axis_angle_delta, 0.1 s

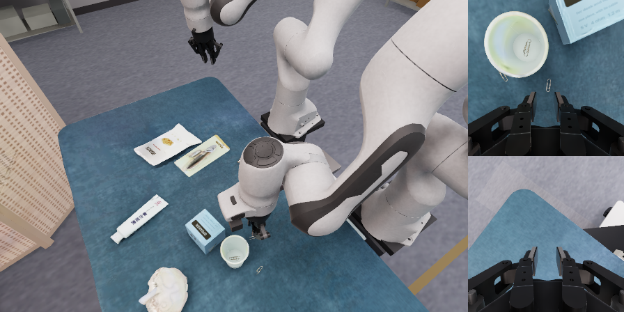R 183 -543 213, -19 -13 -97, -60 80 1, 26. L 383 84 105, -1 0 -100, -20 -98 0, 24. Camera 581 306 795, -32 -53 -79, -86 52 0

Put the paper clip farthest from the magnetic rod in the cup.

right position: 0.0 0.0 0.0; rotation: -0.81 0.51 0.29 0.1
left position: -0.4 -0.4 -2.3; rotation: -0.17 0.01 0.99 2.8
